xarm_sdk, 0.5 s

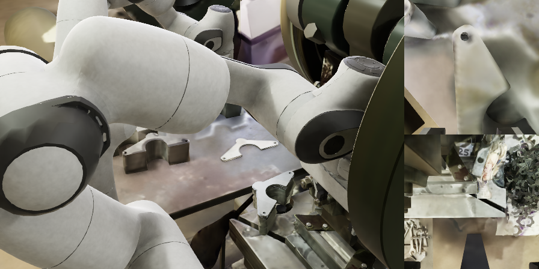R 334 -226 310, 1 1 -100, -2 -100 -1, 78. L 532 578 95, 2 4 -100, -62 -78 -4, 37. Camera -148 -672 906, 36 73 -58, 90 -45 -1
right.set_servo_cartesian([334.0, -226.4, 310.0, -179.5, -0.6, -0.9])
right.set_gripper_position(848)
left.set_servo_cartesian([531.8, 578.2, 95.1, -177.5, 0.7, -38.5])
left.set_gripper_position(404)

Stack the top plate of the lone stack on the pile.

left.set_servo_cartesian([532.5, 579.4, 88.5, -177.6, 1.2, -39.9])
left.set_gripper_position(435)
